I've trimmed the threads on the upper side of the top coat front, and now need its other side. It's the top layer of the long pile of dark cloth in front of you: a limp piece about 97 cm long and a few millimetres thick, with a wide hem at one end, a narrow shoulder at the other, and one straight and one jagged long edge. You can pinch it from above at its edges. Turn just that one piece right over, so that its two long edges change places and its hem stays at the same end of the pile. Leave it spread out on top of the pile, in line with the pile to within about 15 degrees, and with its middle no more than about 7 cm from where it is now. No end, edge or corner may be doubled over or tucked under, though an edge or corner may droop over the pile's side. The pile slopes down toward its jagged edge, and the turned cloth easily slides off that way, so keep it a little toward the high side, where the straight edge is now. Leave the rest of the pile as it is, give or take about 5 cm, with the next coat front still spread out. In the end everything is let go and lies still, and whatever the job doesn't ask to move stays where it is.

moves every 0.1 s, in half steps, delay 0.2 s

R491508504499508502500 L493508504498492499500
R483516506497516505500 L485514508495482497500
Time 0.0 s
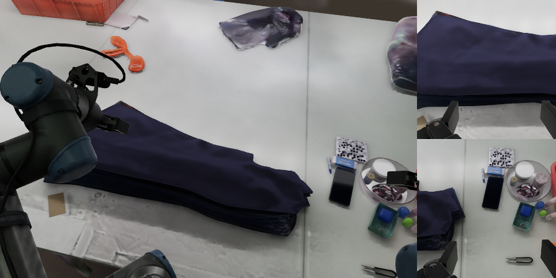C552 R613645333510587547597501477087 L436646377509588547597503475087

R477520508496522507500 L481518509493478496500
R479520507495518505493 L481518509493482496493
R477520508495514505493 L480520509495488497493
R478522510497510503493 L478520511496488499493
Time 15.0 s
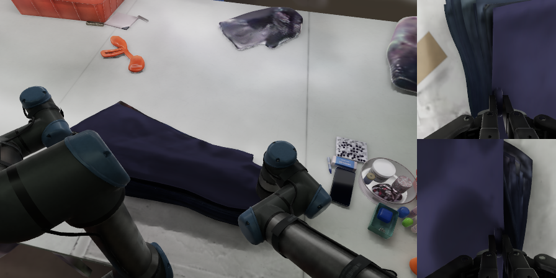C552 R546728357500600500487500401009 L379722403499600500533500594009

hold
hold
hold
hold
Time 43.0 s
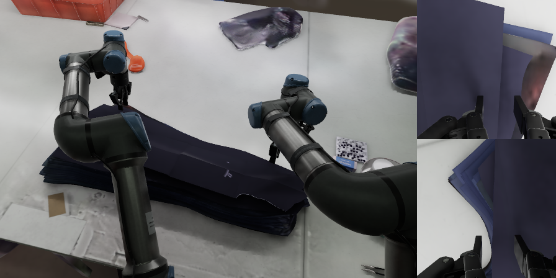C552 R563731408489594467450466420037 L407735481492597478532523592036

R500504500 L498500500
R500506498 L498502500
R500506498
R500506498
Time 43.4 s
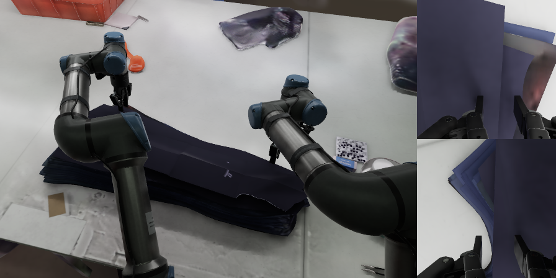C552 R563732408489594467450466420037 L407736481492597478533523592036

R500504498 L498500499
R500504498 L498502499
R499506496 L498502499
R498506499 L498498500
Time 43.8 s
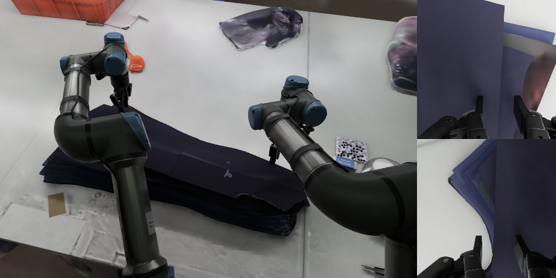C552 R563732408489594467450466420037 L407737481492597478533523592036

R497504497 L498496500
R498504499 L498496500
R497504497 L498498500
R498504499 L498498499
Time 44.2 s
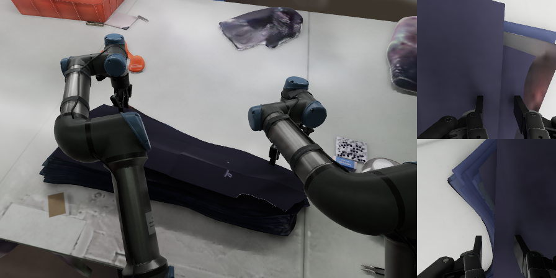C552 R563733407489594467450466420037 L407738481492597478533523592036

R497506497 L498500499
R498504499 L498498499
R500500500 L500500500
R500500500 L500500500
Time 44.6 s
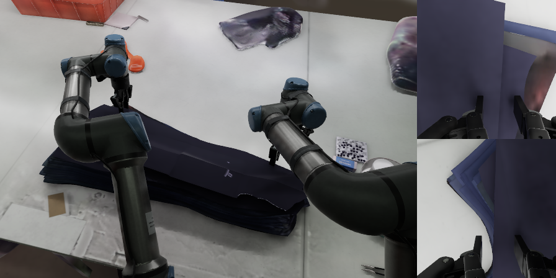C552 R563734407489594467450466420037 L407738481492597478533523592036

hold
L500494500
L500492500
L500490500
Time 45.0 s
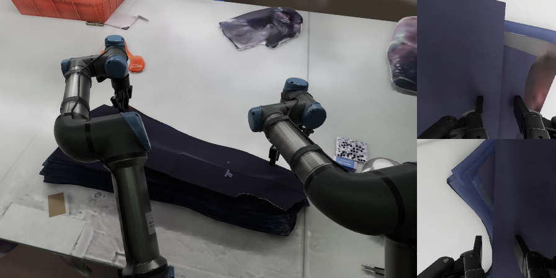C552 R563734407489594467450466420037 L407739481492597478533523592036

L500490500
L500492502
L500492502
L500494502
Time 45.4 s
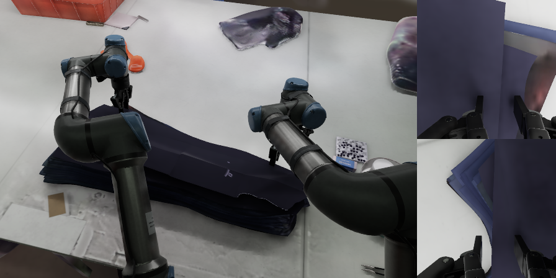C552 R563734407489594467450466420037 L407739480492597478533523592036

R498502500
R498504499
R498504499
R497504497
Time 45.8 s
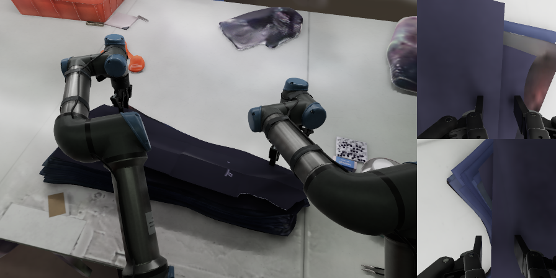C552 R563734407489594467450466420037 L407738481492597478533523592036

R496502499
R496504499
R498504500
R500506498
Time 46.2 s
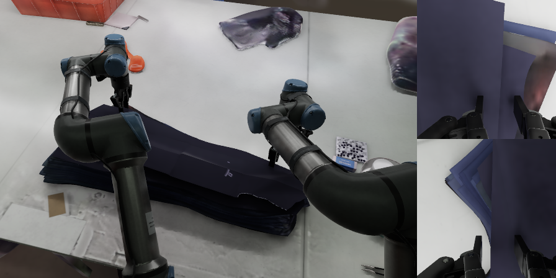C552 R563735407489594467450466420037 L407738481492597478533523592036

R500506498
R500504498
R498502499
R498504499
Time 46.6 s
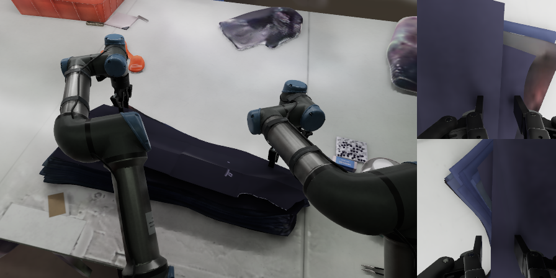C552 R563736406489594467450466420037 L407738481492597478533523592036

R498504499
R498504499
R500504498
R500504498
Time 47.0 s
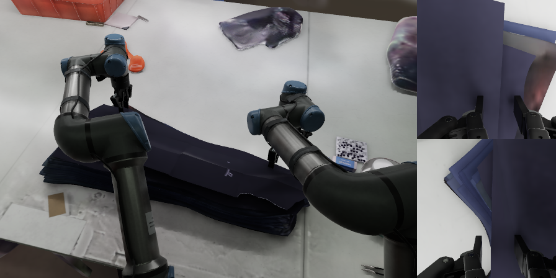C552 R563736406489594467450466420037 L407738481492597478533523592036

R500504498
R500506498
R498506499
R498504499
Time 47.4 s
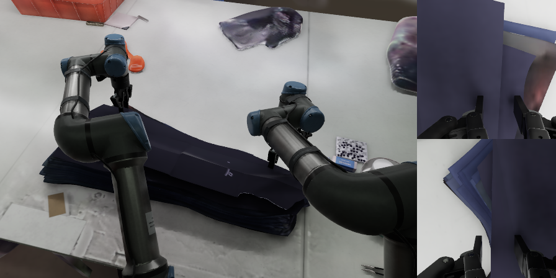C552 R563737406489594467450466420037 L407738481492597478533523592036

R498504499
R500500500
hold
hold
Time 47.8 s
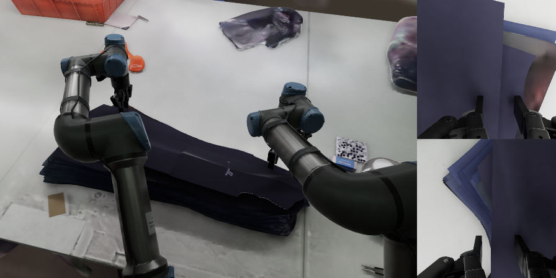C552 R562738406489594468450466420037 L407738481492597478533523592036

hold
hold
hold
hold
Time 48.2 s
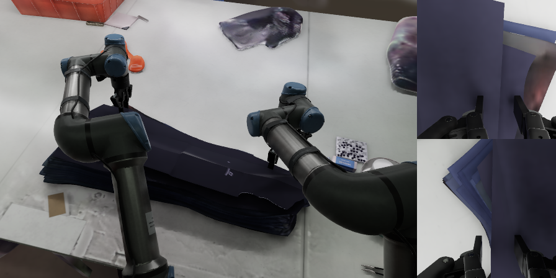C552 R562738406489594467450466420037 L407738481492597478533523592036

hold
L498498500
R500498500
R500496502 L498496500
R500494502
R500492502 L498498500
R500494502 L496498501
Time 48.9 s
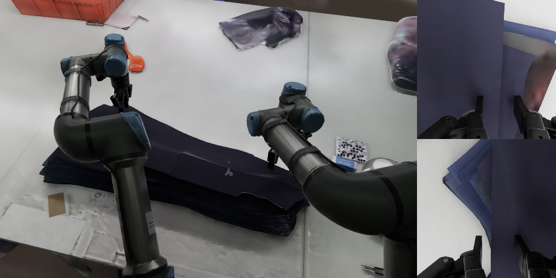C552 R562737406489594467450466420037 L407737481492597478533523592036

R500492502 L496496501
R501492504 L496496499
R500494502
R500494502
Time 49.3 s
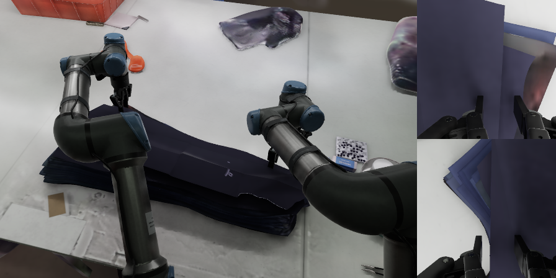C552 R562736406489594467450466420037 L406737481492597479533523592036

hold
hold
hold
R500498500502500500464 L498500500500500500464
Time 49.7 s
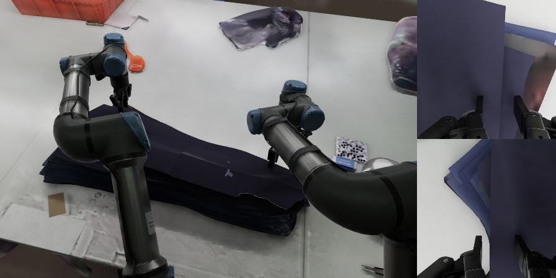C552 R562736406489594467450466420037 L406737481492597479533523592036

R500500500502500500464 L500500500500500500464
R500500500500500500464 L500500500500500500465
R500500500500500500479 L500500500500500500481
R500500500500500500491 L500500502500500500490
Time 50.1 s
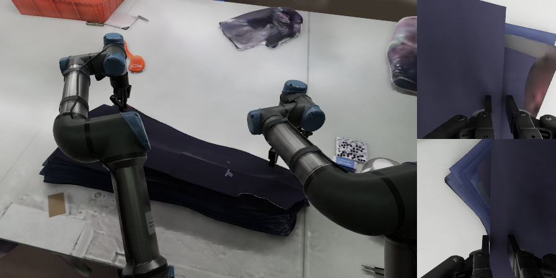C552 R563736406489594468450467420016 L406737481492597479533523592014

R500504500500500500491 L500500502500500500490
R500500500500500500491 L500500500500500500490
L502506500
L500504500
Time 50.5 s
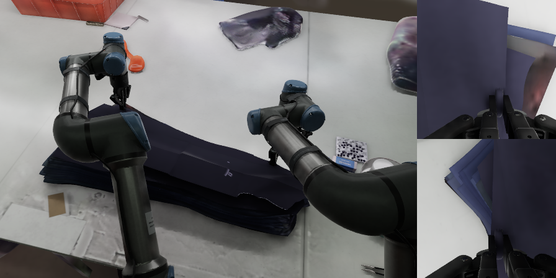C552 R563736406489594468450467420009 L406736481492597479533523592010

hold
hold
hold
hold
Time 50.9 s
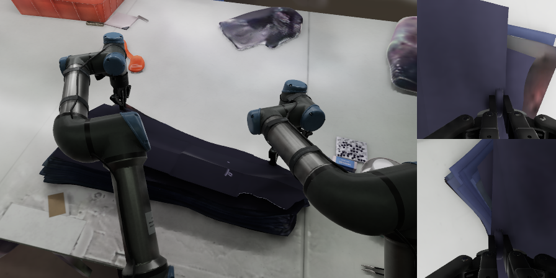C552 R563736407489594468450467420009 L406736481492597479533523592010

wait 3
R500490498 L500492498
R500480498498498500491 L499482494
R499462494 L498464490
R497452497497498503491 L495450489
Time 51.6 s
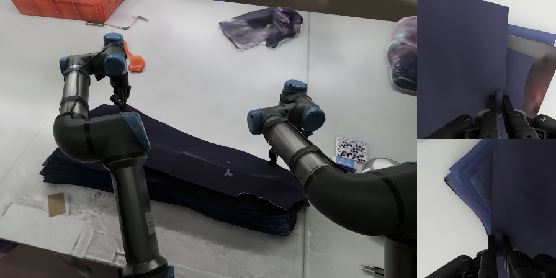C552 R563735406489594468450466420009 L406736481492597478533523592010

R497448495 L495448489
R495452497497498503491 L493450489
R497460497 L496456493
R498466499 L494462493
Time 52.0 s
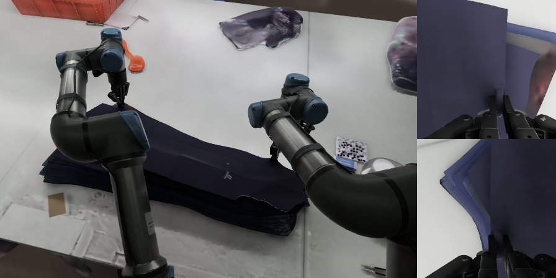C552 R562728405488593465451464421009 L406730479492597478533523592010

R498480499 L495476497
R498488500 L496486499
R498496500 L498492499
R500496500 L498494500
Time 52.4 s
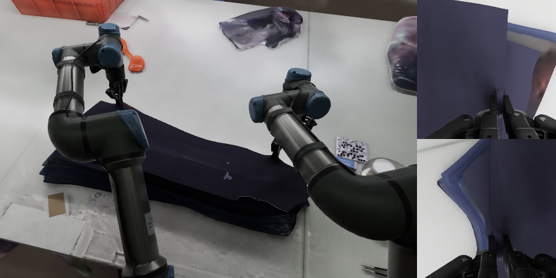C552 R562723405488593465451463421009 L405725478492597478533523592010

R500496500 L498494500
L498494500
L498496500
L498496499
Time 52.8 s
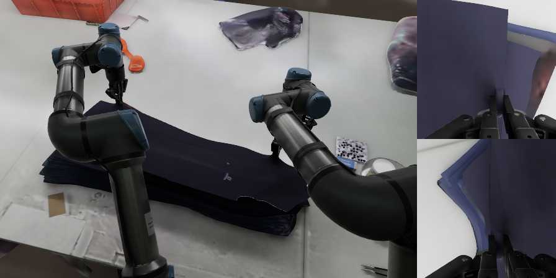C552 R562722405488593465451463421009 L405725478492597478533523592010

hold
hold
hold
hold
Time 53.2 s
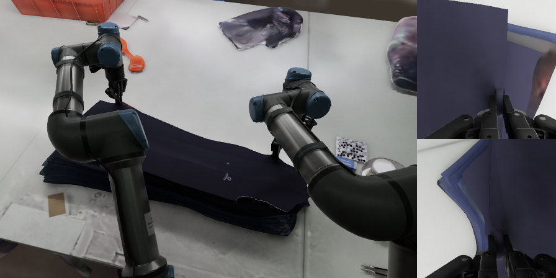C552 R562722405488593465452464421010 L405724478492597478533523592010

hold
hold
R500484498497498503491 L499482496501498498490
R497470497495496503491 L498466492
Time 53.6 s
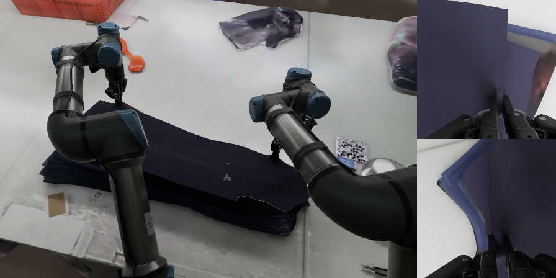C552 R562722405488593465452464420010 L405724478492597478533523592010

R496450491493496504491 L494442485
R497446486493496504491 L495434481502500500490
R495430479493494506491 L491414469
R491418473494492508491 L487408462
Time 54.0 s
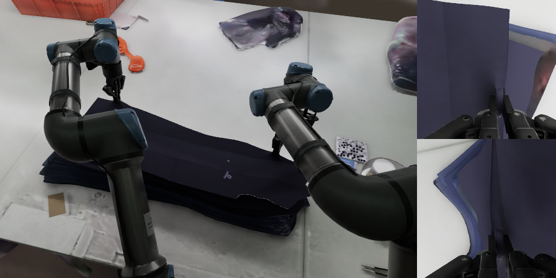C552 R561716403487591462454460421010 L404717476493598479532522592010

R489412462492492508491 L483402448
R482412453492490508491 L480404441496500501490
R480418443494490508491 L477404429494500501491
R477420440496490507491 L474408428492500502491
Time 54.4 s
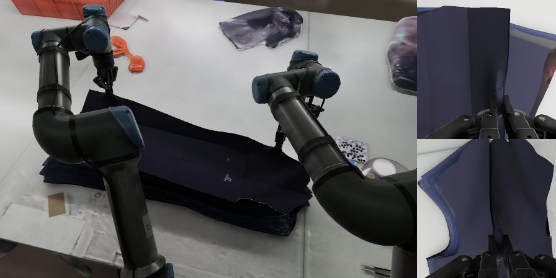C552 R560701398485589456460454421009 L402700469493598480532521592009

R479424437497492505491 L475412422494500501491
R476428436497494505491 L474416420494500501491
R477432431497494505491 L472420416492500502491
R475434430497494505491 L472420416493500504491
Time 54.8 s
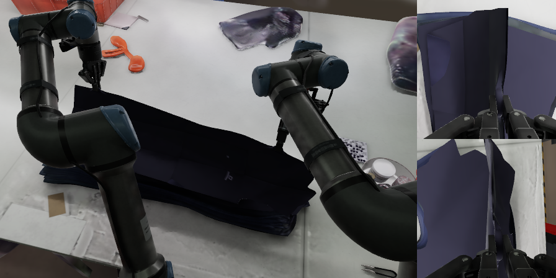C552 R556686387484587453467450420009 L397684455492597476532525592009

R477434429499494504491 L471424414493500504491
R475434432499494504492 L471422412492500502491
R477434431499494504492 L469424413492500502491
R475434432499494502492 L471424414492500502491
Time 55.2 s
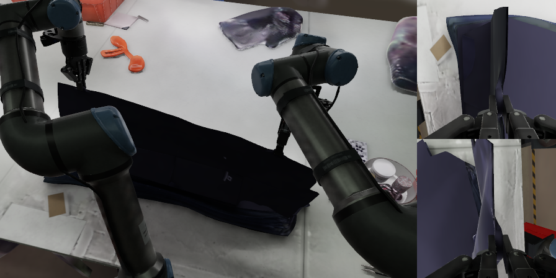C552 R551673374483586451471449419009 L391669440490596472531529590009

R477432431499494502492 L471424414494500501491
R475432432499494504492 L471424412492500502491
R475432432499494504491 L468426411492502502491
R475434430499496504492 L470430409492502502491
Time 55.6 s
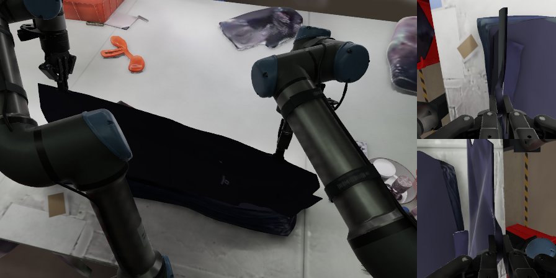C552 R547661362483585450476447419009 L386655424489594468530534589009

R474438428499496502492 L470432409494500501491
R474438426499496504492 L470436409494500501491
R479458445 L478454433
R485474464 L485474456496500501491
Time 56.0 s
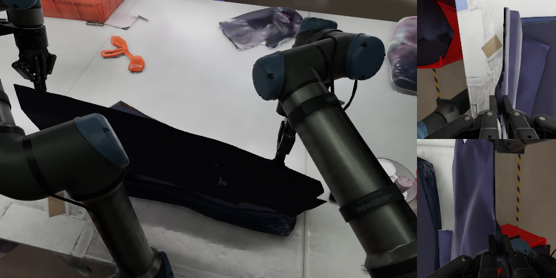C552 R543649349483584449480447418009 L380642407488593464530538587009

R491488480 L493486473
R490486478 L491486471
R490488478498500500491 L493484473498500500491
R490486478 L491486473
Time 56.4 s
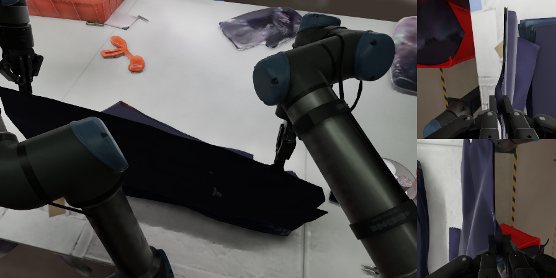C552 R540643342482584449481446418009 L377636399487592463530540587009

R494492485 L496492483
R494492483500498502491 L493492481498500499491
R493494481 L494492477496500501491
R490490476 L491488469
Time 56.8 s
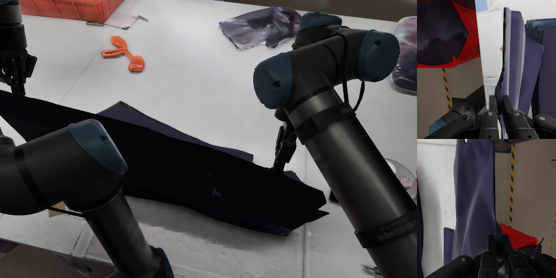C552 R539641338482584448481446418009 L375634395487592462530540587009

R490490476 L493488471
R490490476 L491488471498500499491
R492494483 L495494481
R492496485 L495494481
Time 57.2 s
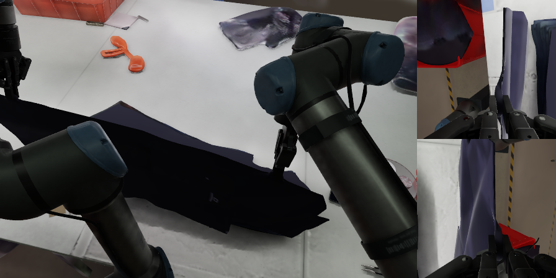C552 R538639334482584449483446418009 L374631390486591461529542586009

R492496483 L495494481
R493494479 L492494477498502500491
R491496480498498500491 L493496479
R491496481 L495496481
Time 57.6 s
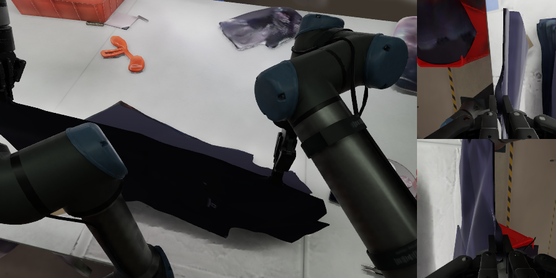C552 R536637331482584449483446418009 L372630386486591460529542586009

R492498485 L496496484
R495498489 L497496486498500500491
R495498489 L495498487
R495498489 L497498486
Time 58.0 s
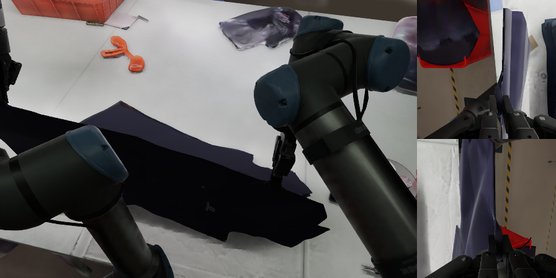C552 R535636328482584448484445418009 L371629383486590459530543585009

R495498489 L497498488
R495500489 L498498490
R496500491 L498498490
R496500493 L498500490498500500491
